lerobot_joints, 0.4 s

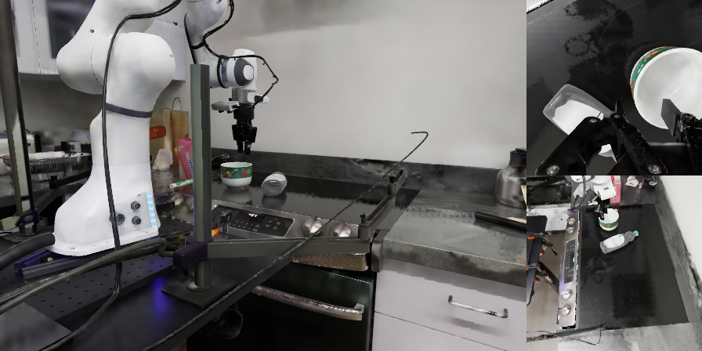R joints 8 20 2 -118 1 140 33, 584 109 146, 1 3 -100, 40 91 3, 46. Camera -444 -625 295, 83 52 -19, 53 -85 0
{"j1.pos": 7.9, "j2.pos": 19.7, "j3.pos": 2.4, "j4.pos": -118.4, "j5.pos": 0.9, "j6.pos": 139.8, "j7.pos": 32.6, "grip.pos": 52}

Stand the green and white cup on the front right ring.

{"j1.pos": 8.1, "j2.pos": 26.6, "j3.pos": 2.2, "j4.pos": -116.6, "j5.pos": 0.6, "j6.pos": 144.7, "j7.pos": 32.7, "grip.pos": 52}
